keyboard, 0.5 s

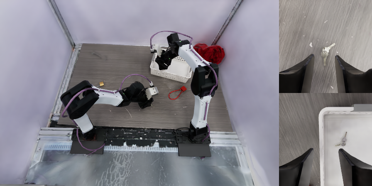R 161 781 637, -51 83 22, 29 -8 95, 47. L 79 852 400, 78 59 22, 28 0 -96, 37. Camera 909, 2 88 48, 100 -2 0

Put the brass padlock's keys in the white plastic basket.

R> a1 f1 s1 L> d1 f1 w1 x1
